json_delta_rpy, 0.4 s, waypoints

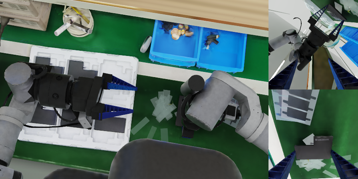R 266 -106 29, 0 0 -100, -100 0 0, 88. L 257 52 168, 0 -100 0, 78 0 -62, 79. Camera 137 26 1137, 15 2 -99, 16 -99 0

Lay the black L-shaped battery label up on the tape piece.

{"right": {"position": {"x": -0.4, "y": 0.8, "z": -10.1}, "rotation": {"roll": 0.1, "pitch": 0.1, "yaw": 0.1}, "grip": 0.73}, "left": {"position": {"x": -0.1, "y": -0.2, "z": 0.2}, "rotation": {"roll": 0.0, "pitch": 0.0, "yaw": -0.1}, "grip": 0.78}}
